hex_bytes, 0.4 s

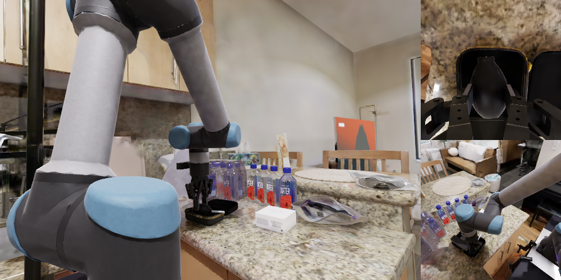R -44 219 771, 0 100 0, 61 0 79, 38. Camera 280, 0 -2 100, 100 4 0

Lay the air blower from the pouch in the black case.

7FE7FA7F68008007ED560
